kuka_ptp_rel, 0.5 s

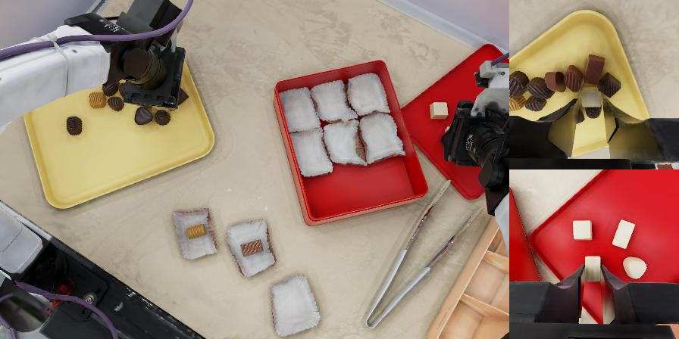R joints 12 132 99 -14 -13 -14, 555 -157 25, 59 35 -73, 51 -86 0, 20. L joints 0 101 63 -35 -8 -23, 340 315 25, 27 13 -95, 41 -91 -1, 38. Camera 153 -2 751, 22 14 -96, 53 -85 0

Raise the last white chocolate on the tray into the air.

R: PTP_REL {A1 -0.05, A2 0.37, A3 0.39, A4 -0.11, A5 -0.21, A6 -0.26}
R: GRIP(34.0)
L: PTP_REL {A1 0.00, A2 0.06, A3 0.39, A4 -0.46, A5 -0.01, A6 0.01}
L: GRIP(20.6)
